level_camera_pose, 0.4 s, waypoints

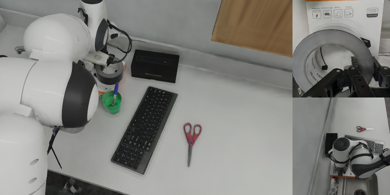R -201 829 687, -9 100 3, -96 -10 26, 23. Camera 911, 0 84 54, 100 0 0
R450707422491600503404490526023

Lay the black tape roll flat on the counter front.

R453677418490599503404490526000
